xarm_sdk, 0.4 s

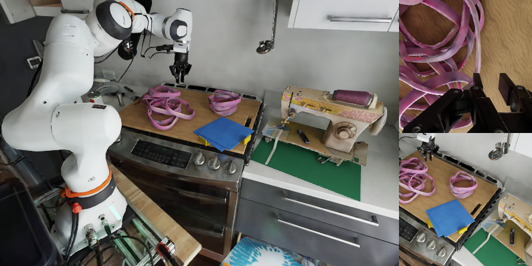R 658 323 209, -10 8 -99, 99 -11 -11, 28. Camera -78 -518 646, 59 56 -59, 68 -73 -2
arm.set_servo_cartesian([657.8, 323.1, 208.5, -173.5, -4.1, 83.0])
arm.set_gripper_position(274)

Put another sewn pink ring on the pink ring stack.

arm.set_servo_cartesian([647.2, 338.7, 215.1, -174.7, -3.6, 87.2])
